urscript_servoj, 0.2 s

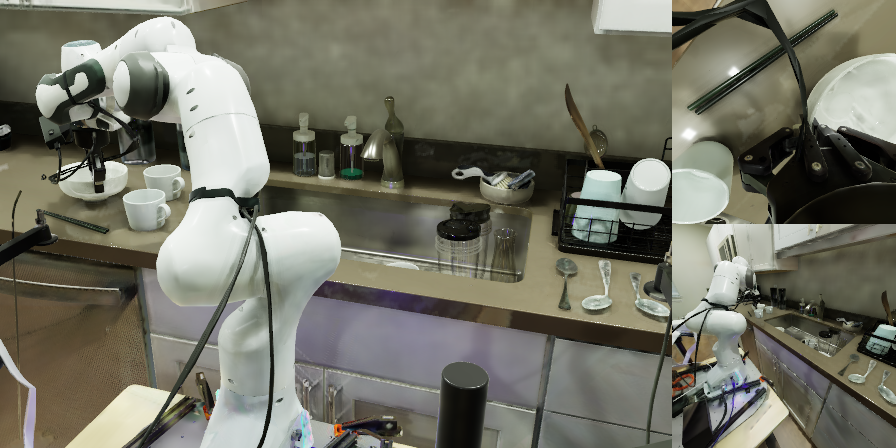R joints 42 41 16 -72 -15 121 106, 475 623 56, 12 12 -99, 70 70 17, 7. Camera -741 -364 604, 87 28 -40, 31 -95 0
servoj([0.7314, 0.7136, 0.2827, -1.2619, -0.2566, 2.1159, 1.8542])
rq_move(235)

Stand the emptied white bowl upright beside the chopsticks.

servoj([0.7327, 0.7149, 0.2831, -1.2544, -0.2561, 2.1105, 1.8546])
rq_move(254)
